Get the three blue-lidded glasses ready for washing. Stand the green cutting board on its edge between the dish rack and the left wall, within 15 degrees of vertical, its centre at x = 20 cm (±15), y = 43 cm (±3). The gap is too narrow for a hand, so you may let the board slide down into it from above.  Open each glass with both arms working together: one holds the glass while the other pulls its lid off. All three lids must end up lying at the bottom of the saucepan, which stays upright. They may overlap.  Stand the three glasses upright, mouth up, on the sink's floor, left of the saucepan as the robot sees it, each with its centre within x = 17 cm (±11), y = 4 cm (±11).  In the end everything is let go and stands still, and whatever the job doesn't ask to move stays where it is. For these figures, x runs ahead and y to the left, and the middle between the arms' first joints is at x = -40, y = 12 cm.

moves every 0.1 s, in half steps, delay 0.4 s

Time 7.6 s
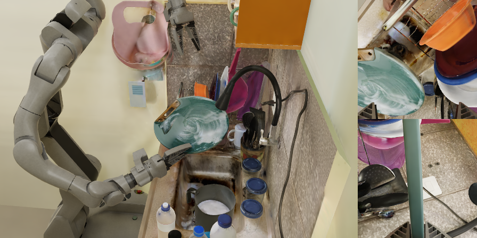C534 R518715525585474547490407466012e376702500 L518654609530586458574506567081e416554622

R515442555534486495490 L480452480460454524495e473498509
R515448547530488497490 L486458483468462519494e473498511
R512454543528488497490 L486462483471468515500
R509464535520492498490 L489474489479476512500
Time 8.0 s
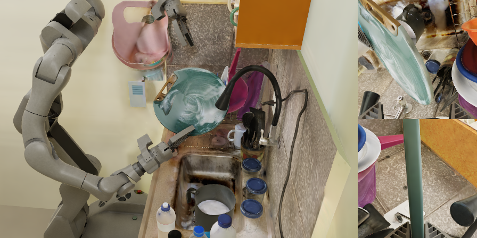C534 R521701537579459546494421439012e382706504 L516643602539576447535541584069e408552626

R509472529516494498490 L489484495485482510500
R506484520508496499490 L494494497492490505500e486500505
R503496510 L496500500e491498511
R501502506
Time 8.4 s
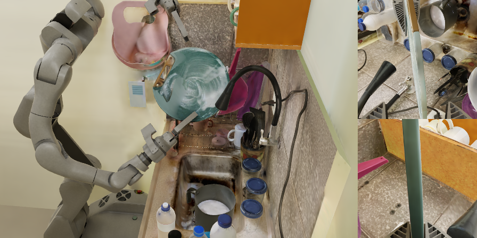C534 R523691545574448542498436424012e388709509 L513635598545568441507563578062e404552626

R501502506
R500502504
R500502504
R500502504
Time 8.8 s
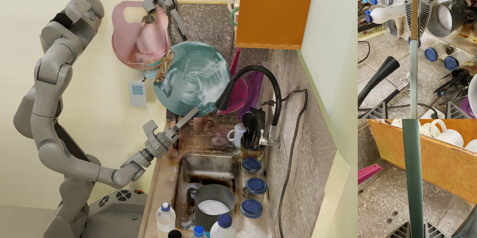C534 R524688548573445540499440420012e389709511 L512633598546566441500566575062e403553625

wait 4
L511518485
L523534470
L529546465
L529550465e532500495
L525544471502500502493e526498503
L522534476500500502493
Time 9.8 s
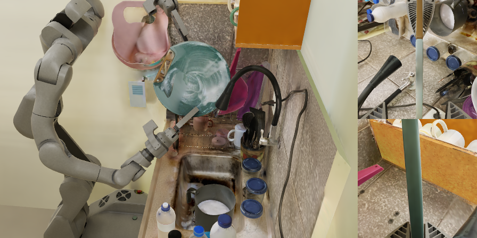C534 R524689548573446541499439420012e389709511 L514635595547566441501567574062e404553625

L511520487500500500460
L504510498500500500460
L500504500500500500466
L500502500500500500488
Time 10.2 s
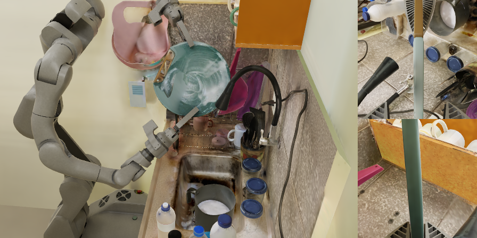C534 R524689548573446541499439420012e389709511 L519643588546566441500566575056e409553623

L500502500500500500489
L500502500500500500489
hold
hold
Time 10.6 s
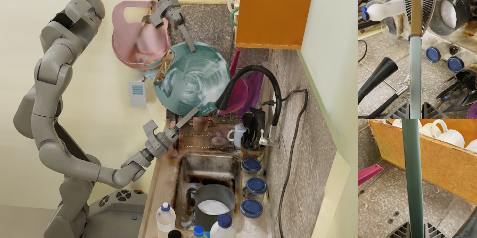C534 R524689548573446541499440420012e389709511 L520644587547566441500566575012e410553622

hold
hold
hold
R500500500500500500537
R500500500500500500537
R500500500500500500528
R500500500500500500505
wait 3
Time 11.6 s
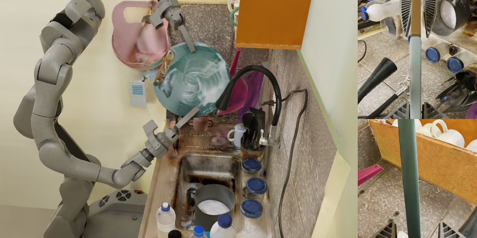C534 R524689548573446541499440420045e389709511 L520645587546566441500566575011e410554622

R483514490 L495472513508502499490
R466530477 L492446525514506501490
R470556457503504514511 L492410541520508498490
R484566439506506523511 L489394549526508495490
R512568433507510533513 L490396567532508495490
R535564430510512541509 L496406581536508497490
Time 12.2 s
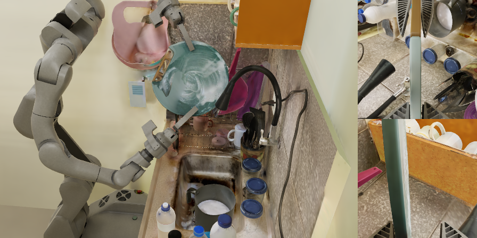C534 R522689547573444541499440420047e388709511 L519643589545569443501563577011e409553622

R547566429511512547513 L508440600540504496490
R551570427511512551510 L517470609542502496490
R553570425513514551513 L523498614542502496490
R551570429513514551510 L529512612540502496490
